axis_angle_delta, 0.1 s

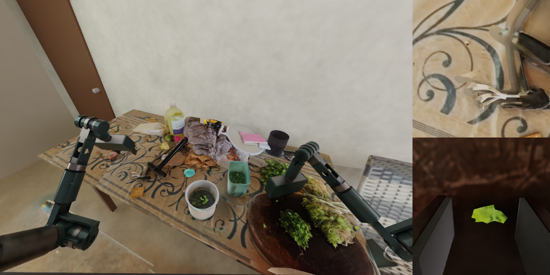R 470 -346 56, 1 0 -100, 23 -97 0, 33. L 652 407 179, 47 -3 -88, -7 -100 0, 80. Base. Camera 100 -2 673, 81 -1 -58, 0 -100 2

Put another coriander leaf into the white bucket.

right position: 0.0 0.0 -0.2
left position: 0.0 0.0 0.0; rotation: 0.79 -0.46 -0.40 0.1
base: 0.0 0.0 0.0
